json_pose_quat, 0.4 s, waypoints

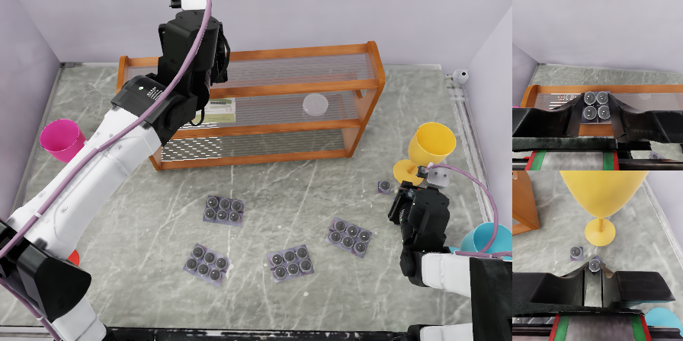R 336 -342 27, 85 -21 -48, -24 -97 0, 23. L 492 110 322, 93 8 -36, 8 -100 -1, 50. Camera -4 -7 852, 44 1 -90, 2 -100 -1
{"right": {"position": [0.336, -0.342, 0.027], "rotation": [0.062, 0.853, -0.104, 0.507], "gripper": 0.023}, "left": {"position": [0.492, 0.110, 0.322], "rotation": [0.027, -0.824, -0.031, -0.565], "gripper": 0.050}}

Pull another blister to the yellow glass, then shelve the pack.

{"right": {"gripper": 0.035}, "left": {"gripper": 0.064}}
